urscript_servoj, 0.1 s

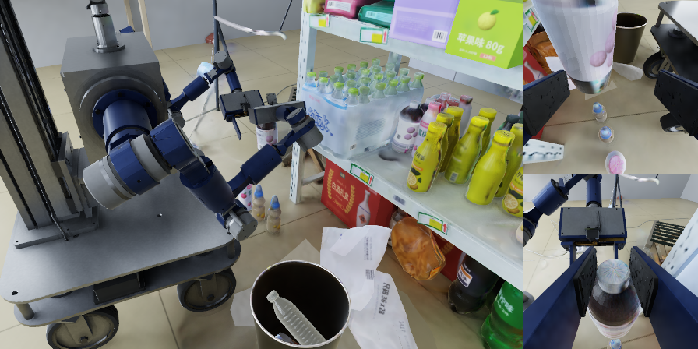R joints -67 111 78 -89 47 83 -61, 430 134 513, 12 93 -35, 99 -11 4, 31. L joints -108 -83 89 -105 -72 106 61, 405 201 401, -2 -87 -50, -100 3 0, 86. Camera 6 -865 998, 31 76 -56, 93 -38 0
servoj([-1.1614, 1.9294, 1.3691, -1.5578, 0.8235, 1.4468, -1.0598]) # right
rq_move(164) # right
servoj([-1.8803, -1.4510, 1.5478, -1.8279, -1.2494, 1.8526, 1.0683]) # left
rq_move(0) # left

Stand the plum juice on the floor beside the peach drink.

servoj([-1.2050, 1.9117, 1.3014, -1.5157, 0.8705, 1.3978, -1.0690]) # right
rq_move(255) # right
servoj([-1.8764, -1.4481, 1.5441, -1.8255, -1.2470, 1.8504, 1.0720]) # left
rq_move(2) # left
